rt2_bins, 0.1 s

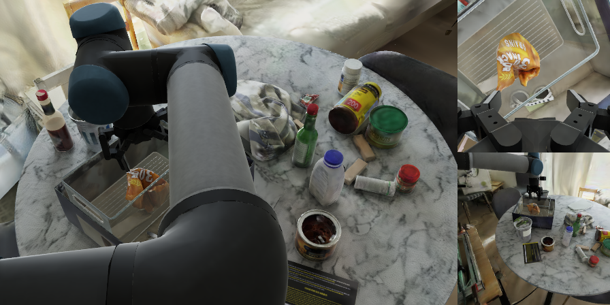R 695 -44 173, -14 -11 -98, -3 -99 12, 85. Camera 146 -10 806, 62 -22 -76, -33 -94 0

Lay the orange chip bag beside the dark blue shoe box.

0 130 130 128 131 129 132 0
